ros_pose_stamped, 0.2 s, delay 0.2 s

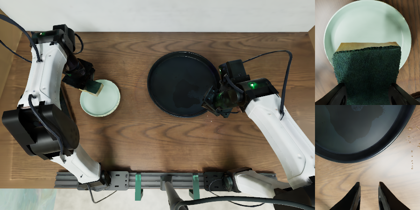R 274 -147 164, 15 26 -95, -52 -80 -30, 19. L 363 316 166, -1 -1 -100, 92 -39 0, 41. Camera 63 36 787, 32 0 -95, 1 -100 0
right_pose: {position: {x: 0.2740, y: -0.1470, z: 0.1636}, orientation: {x: -0.948, y: 0.279, z: -0.034, w: 0.148}}
right_gripper: {position: 0.0192}
left_pose: {position: {x: 0.3627, y: 0.3158, z: 0.1665}, orientation: {x: 0.833, y: 0.554, z: -0.007, w: 0.002}}
left_gripper: {position: 0.0415}

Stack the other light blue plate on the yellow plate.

right_pose: {position: {x: 0.2561, y: -0.2045, z: 0.1686}, orientation: {x: -0.950, y: 0.268, z: -0.025, w: 0.158}}
right_gripper: {position: 0.0202}
left_pose: {position: {x: 0.3627, y: 0.3157, z: 0.1664}, orientation: {x: 0.832, y: 0.554, z: -0.006, w: 0.003}}
left_gripper: {position: 0.0311}
